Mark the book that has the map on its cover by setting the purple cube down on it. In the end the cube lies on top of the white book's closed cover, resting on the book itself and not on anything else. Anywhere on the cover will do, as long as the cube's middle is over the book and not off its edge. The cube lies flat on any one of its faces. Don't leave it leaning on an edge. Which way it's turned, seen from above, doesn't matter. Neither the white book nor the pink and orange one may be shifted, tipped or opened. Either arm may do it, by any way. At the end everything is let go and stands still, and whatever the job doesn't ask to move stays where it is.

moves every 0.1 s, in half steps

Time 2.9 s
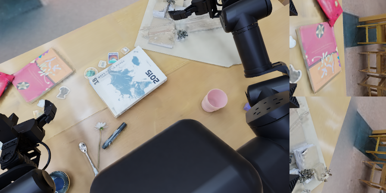C571 R531661416434559545557501582108e596634304 L402660303465557575591500542108e458658196

R511496488499500498467
R520492476498500497467
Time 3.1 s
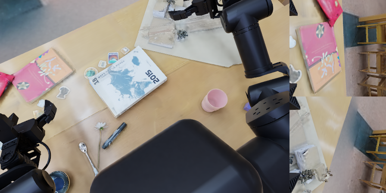C571 R532660414434560545557501582097e597634303 L402660303465557575591500542108e458658196

R544486455494500492472
R558482437492500489485
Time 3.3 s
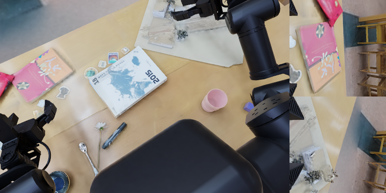C571 R537659409436563543557502582077e601633301 L402660303465557575591500542108e458658196

R575478418492500486500
R583482403491498484500
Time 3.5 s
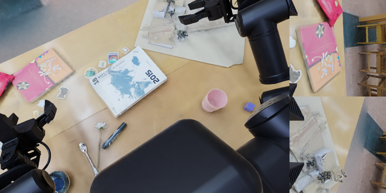C571 R544656400438567541557502582075e607632297 L402660303465557575591500542108e458658196

R589488396490498482500
R589492396489500481500
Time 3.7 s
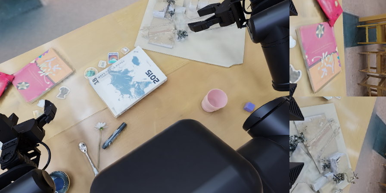C571 R553655389442572538557502582075e614630290 L402660303465557575591500542108e458658196

R587496395489500481500
R587496395490498482500
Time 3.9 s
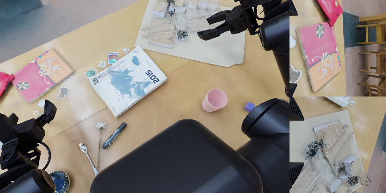C571 R561654378446577535556502583075e620627283 L402660303465557575591500542108e458658196

R587502395490500482500
R589506394489502481500
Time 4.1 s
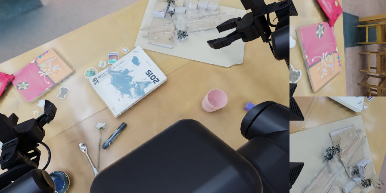C571 R570654368451581532556501583075e625624275 L402660303465557575591500542108e458658196

R587510390489500481500
R587512390489500481500
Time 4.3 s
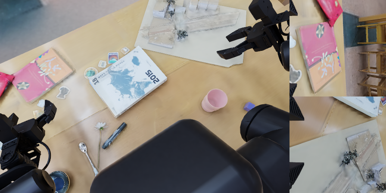C571 R578655357456585528556501583075e629620265 L402660303465557575591500542108e458658196

R586516389487500482500
R584518390489500484500
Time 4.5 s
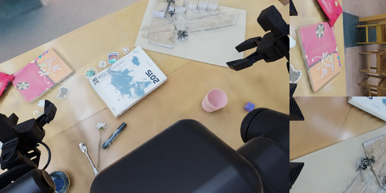C571 R586656346461589525555501584075e631616254 L402660303465557575591500542108e458658196

R584522390490502482500
R584526387489502481500
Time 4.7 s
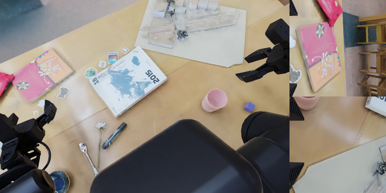C571 R594658335467592522555500583075e631612241 L402660303465557575591500542108e458658196

R580532388487500482500
R580538388487500482500
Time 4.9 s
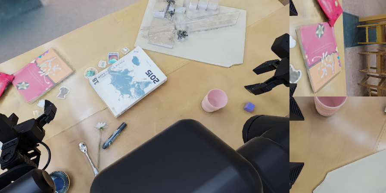C571 R602662324472594518554499584075e628606229 L402660303465557575591500542108e458658196

R568542401490502485500
R557546414490502490500e463442416
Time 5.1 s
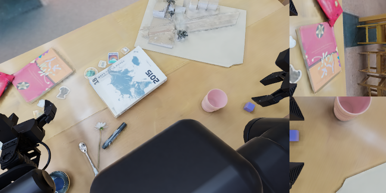C571 R608666315477596516554499584075e624601219 L402660303465557575591500542108e458658196

R539544434495502496500e470450440
R529542448
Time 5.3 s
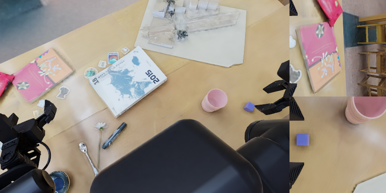C571 R612670310478596515554499584075e621597214 L402660303465557575591500542108e458658196

R515532465
R509524479
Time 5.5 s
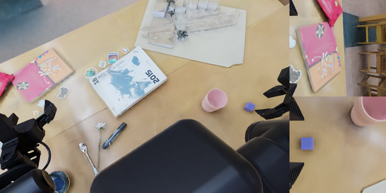C571 R613673307478596515555499584075e620596211 L402660303465557575591500542108e458658196

R503512490e506476498
R501504494e508478501
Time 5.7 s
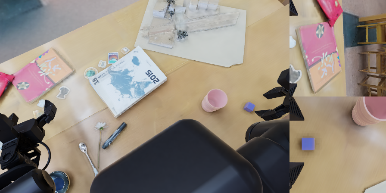C571 R614674306478596515556499583075e620594211 L402660303465557575591500542108e458658196

R501500494
hold
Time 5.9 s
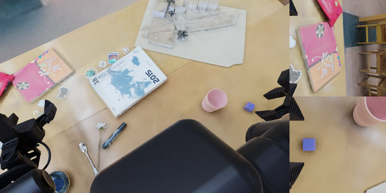C571 R614674306478596515556500583075e620593211 L402660303465557575591500542108e458658196

hold
R498512504498498501481
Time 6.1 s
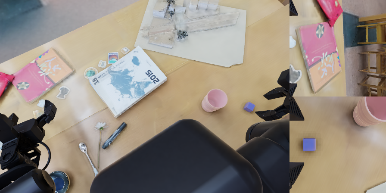C571 R614674306478597514555500583073e620593211 L402660303465557575591500542108e458658196

R497524507498498501481
R495538511500498500485
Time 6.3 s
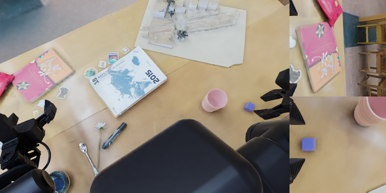C571 R614677307478597514555500584060e622594213 L402660303465557575591500542108e458658196

R490546514500496500494e525492529
R486548512e529488531
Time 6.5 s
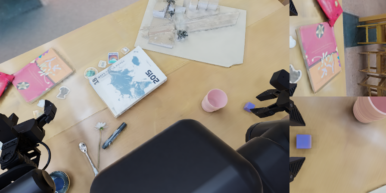C571 R613682309478597515554499584057e624594215 L402660303465557575591500542108e458658196

R491546501
R491538501
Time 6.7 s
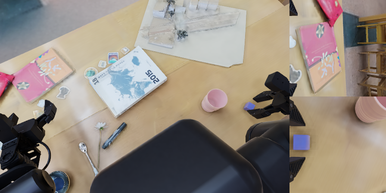C571 R612686309478597513554500584057e625594217 L402660303465557575591500542108e458658196

R492528506
R493518505e514490517
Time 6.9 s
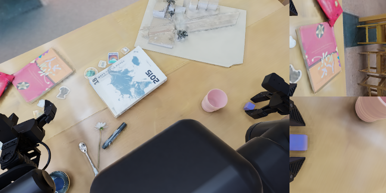C571 R611688309478597514554500584057e626594219 L402660303465557575591500542108e458658196

R497512502e516482516
R500506497
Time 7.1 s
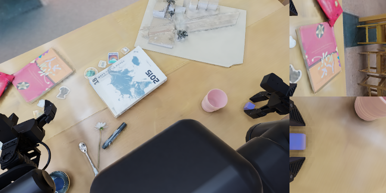C571 R611689310478597514554500584057e627593220 L402660303465557575591500542108e458658196

R499504498
hold
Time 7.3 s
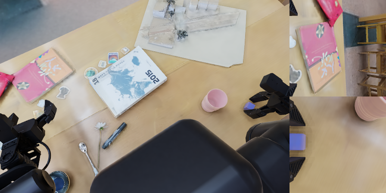C571 R611690310478597514553500585057e628592220 L402660303465557575591500542108e458658196

hold
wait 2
R500500500500500500460
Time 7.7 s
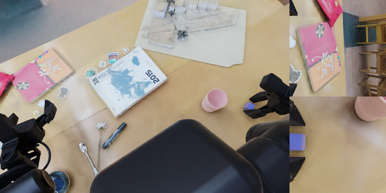C571 R611690310478597514553500585052e628592220 L402660303465557575591500542108e458658196

R500500500500500500460
R500500500500500500466
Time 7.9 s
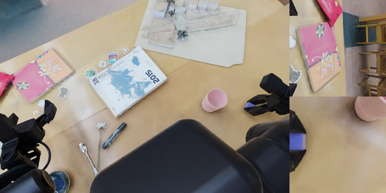C571 R611690310478597514553500585029e628592220 L402660303465557575591500542108e458658196

R500500500500500500484
R500500500500500500485
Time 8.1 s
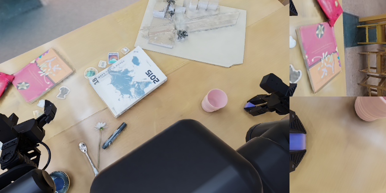C571 R611690310478597514553500585029e628592220 L402660303465557575591500542108e458658196

R500500500500500500485
hold
R500484500
R500470503
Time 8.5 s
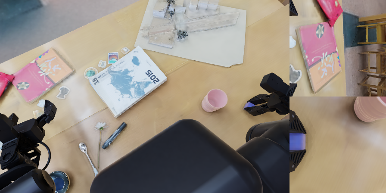C571 R611688310478597513553501585029e628592220 L402660303465557575591500542108e458658196

R491446519
R482428530e517482520
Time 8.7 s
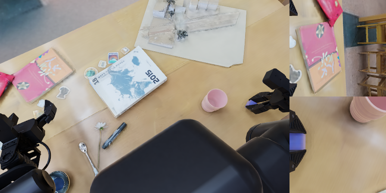C571 R609682311477597513554502584029e629591221 L402660303465557575591500542108e458658196

R457420554503492500490e532492549
R442422570504486499490
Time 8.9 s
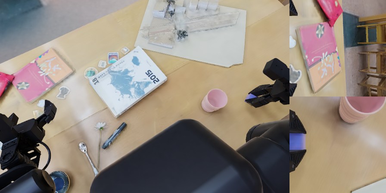C571 R605675316477597512552502586029e632590227 L402660303465557575591500542108e458658196

R420432581506484501490
R409442583507482503490
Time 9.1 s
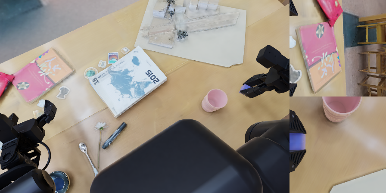C571 R597669324476596511547501588029e636593237 L402660303465557575591500542108e458658196

R399454578505480504490
R392462573505482504490
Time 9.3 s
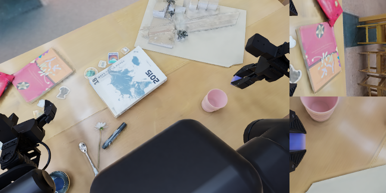C571 R587665331474596510542501591029e638596251 L402660303465557575591500542108e458658196

R385472566506480505490
R380478559505480507490
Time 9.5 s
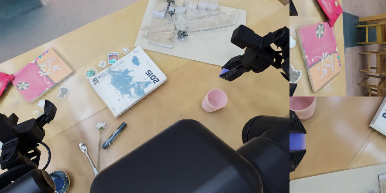C571 R575663337472595510536501593029e638600266 L402660303465557575591500542108e458658196

R380486552503482505490
R378488549505482504490
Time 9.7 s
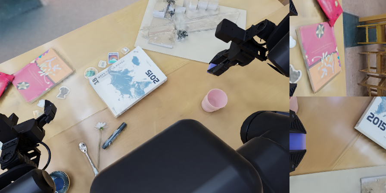C571 R563662341470595509530501595029e635603280 L402660303465557575591500542108e458658196

R374494540503482505490
R373496538503482505490
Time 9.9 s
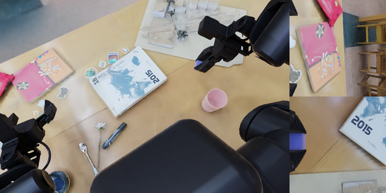C571 R551663345469595507524501597029e630604293 L402660303465557575591500542108e458658196

R373500531503482505490e438486614
R372504526503482505490e437470605
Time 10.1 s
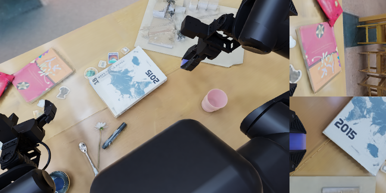C571 R538664347467594505518501598029e623604304 L402660303465557575591500542108e458658196

R376508526503484505490
R371514522503484505490
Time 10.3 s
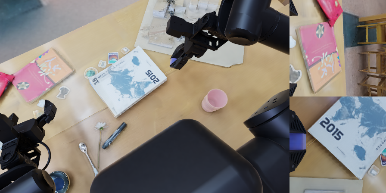C571 R527666349466594505513500599029e616604313 L402660303465557575591500542108e458658196

R360520513503484508490e398542567
R357524502502486506490e393544556
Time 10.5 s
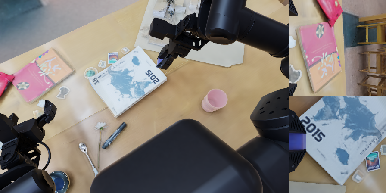C571 R514669350464593503509500600029e606608319 L402660303465557575591500542108e458658196

R382528499501492504490
R400530497
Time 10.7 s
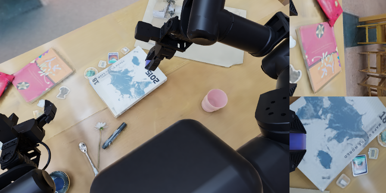C571 R503673350463593503507500600029e597612322 L402660303465557575591500542108e458658196

R427530497
R443526496
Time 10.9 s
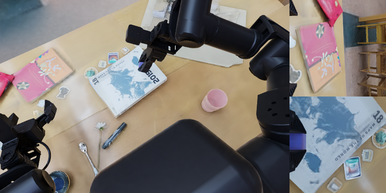C571 R497676350463593502506500600029e591615323 L402660303465557575591500542108e458658196

R464518498e475496513
R474512498e486486512
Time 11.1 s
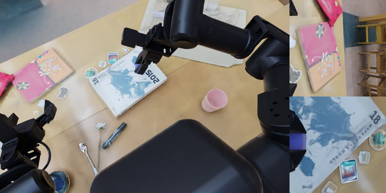C571 R493678349463593502506500600029e589615324 L402660303465557575591500542108e458658196

R489502505
R496498505
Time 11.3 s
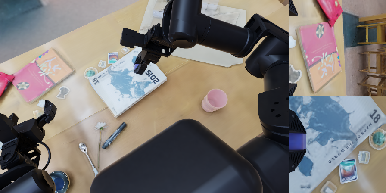C571 R493679349463593502506500600029e588615325 L402660303465557575591500542108e458658196

R497496502
R497496502
R497496502
R497496502
R497496502
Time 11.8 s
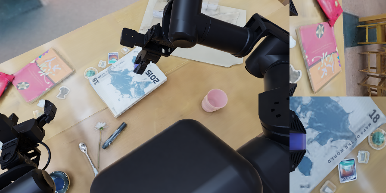C571 R493679349463593502506500600029e588615325 L402660303465557575591500542108e458658196

hold
hold
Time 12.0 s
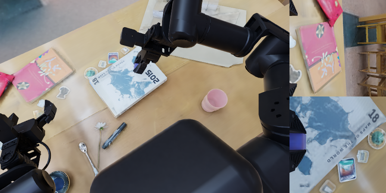C571 R493678350463593502506500600029e588614325 L402660303465557575591500542108e458658196

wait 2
R500506500
R499512498
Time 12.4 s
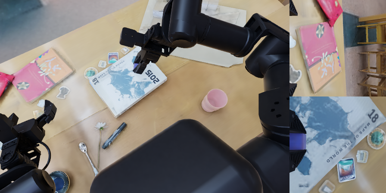C571 R492679350462593503506500600029e588615325 L402660303465557575591500542108e458658196

R502510499
R503506498e502492503
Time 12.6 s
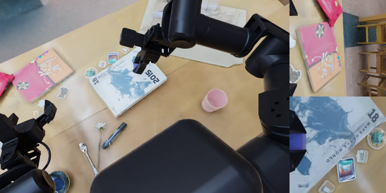C571 R492679350462592503506500600029e588614325 L402660303465557575591500542108e458658196

R503506498e502492503
R504506499
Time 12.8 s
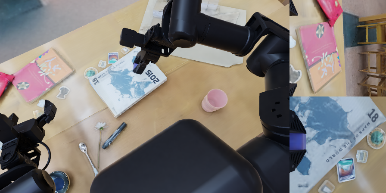C571 R492679350462592503506499600029e589614325 L402660303465557575591500542108e458658196

R503506498
R500500500
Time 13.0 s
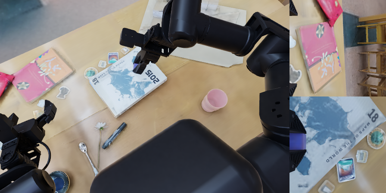C571 R492679350462592503506500600029e589613325 L402660303465557575591500542108e458658196

hold
hold
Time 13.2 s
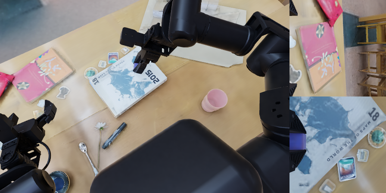C571 R492679350462593503506500600029e588613325 L402660303465557575591500542108e458658196

R498502497
R498500497500500500530
